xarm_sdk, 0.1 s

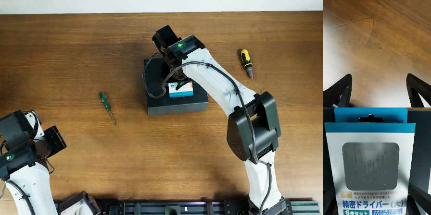R 417 -24 105, 23 -6 -97, 6 -100 8, 77. L 193 369 141, 34 21 -92, 53 -85 0, 69. Camera 23 36 903, 34 0 -94, -1 -100 0
right.set_servo_cartesian([417.1, -23.9, 105.1, 175.5, -12.9, 4.6])
right.set_gripper_position(638)
left.set_servo_cartesian([192.6, 368.9, 141.1, -179.9, -23.5, 31.7])
left.set_gripper_position(574)

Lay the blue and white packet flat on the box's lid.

right.set_servo_cartesian([407.8, -10.5, 104.2, 179.7, -11.2, 4.2])
right.set_gripper_position(296)
left.set_servo_cartesian([192.5, 368.8, 140.9, -180.0, -23.6, 31.7])
